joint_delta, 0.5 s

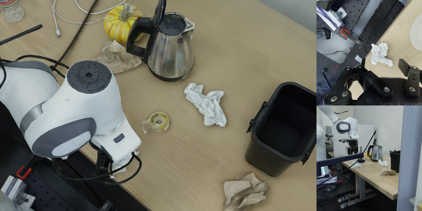R joints -16 -34 -4 -176 -3 142 37, 264 -96 93, -2 1 -100, 83 56 -1, 78. Camera 67 -395 965, 38 30 -88, 62 -78 0

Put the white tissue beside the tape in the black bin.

R714609200500242620674501
